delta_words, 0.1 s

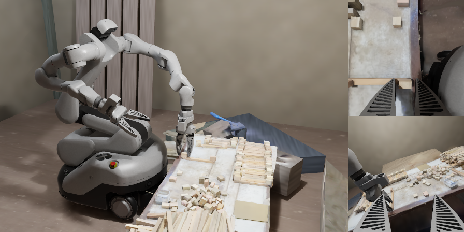R -159 625 1551, 87 40 -30, -43 31 -85, 119. L 55 816 1643, -4 99 -14, -96 0 28, 49. Camera 849, 0 34 94, 100 0 0

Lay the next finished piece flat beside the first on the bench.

L up 10 away 1 tipaway 0 open 2
